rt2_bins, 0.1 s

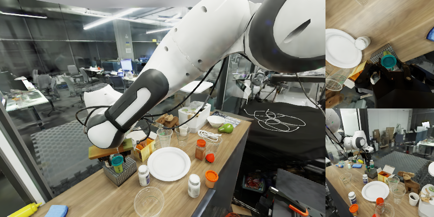R 724 211 108, 10 -7 -99, 49 87 -1, 51. Camera 267 383 541, 64 -66 -40, -73 -68 -5

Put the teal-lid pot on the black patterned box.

0 128 128 128 129 128 128 223
